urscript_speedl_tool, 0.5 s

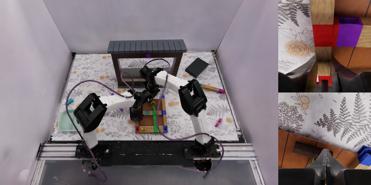R 62 915 517, -8 98 18, 92 0 39, 0. L -36 926 360, -1 100 8, 100 0 4, 20. Camera 949, -2 86 51, 100 2 0

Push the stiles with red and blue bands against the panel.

speedl(in_tool([-0.057, 0.052, -0.087, 0.02, -0.14, 0.12]), a=5) # right
rq_move(220) # right
speedl(in_tool([0.000, 0.000, 0.000, 0.00, 0.00, 0.00]), a=5) # left
rq_move(255) # left
